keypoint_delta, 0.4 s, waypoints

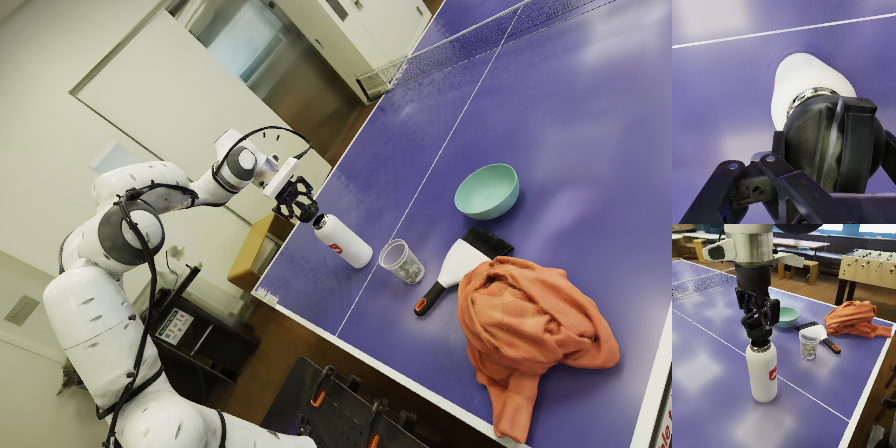R -525 443 945, 0 100 -1, -78 -1 -62, 68. Camera 718, -41 45 79, 74 68 0

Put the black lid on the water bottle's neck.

R500526499471499478533500529
